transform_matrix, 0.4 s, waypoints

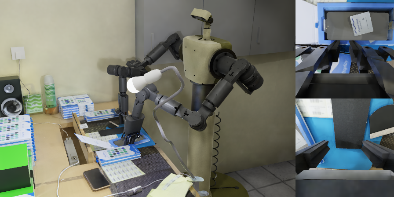R 470 -100 28, 1 6 -100, 3 -100 -6, 75. L 506 114 26, 9 -37 -92, -98 -22 0, 22. Camera 944 1615 855, -32 -88 -34, -94 34 0
right matrix: 1.000 0.025 0.011 0.470 0.024 -0.998 0.064 -0.100 0.012 -0.064 -0.998 0.028; gripper: 0.075
left matrix: 0.203 -0.975 0.086 0.506 -0.902 -0.221 -0.372 0.114 0.382 -0.002 -0.924 0.026; gripper: 0.022

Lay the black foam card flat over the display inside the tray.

right matrix: 0.999 0.027 0.018 0.475 0.026 -0.998 0.064 -0.114 0.020 -0.063 -0.998 0.015; gripper: 0.078
left matrix: 0.204 -0.975 0.086 0.506 -0.902 -0.221 -0.372 0.114 0.381 -0.002 -0.924 0.026; gripper: 0.024
